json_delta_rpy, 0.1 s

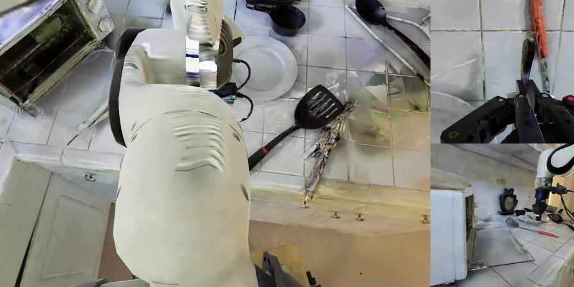R 529 -119 68, 0 -1 -100, 34 94 0, 8. Camera 150 -62 755, 33 -8 -94, -23 -97 0

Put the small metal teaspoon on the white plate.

{"arm": {"position": {"x": 0.2, "y": 0.1, "z": 0.4}, "grip": 0.00}}
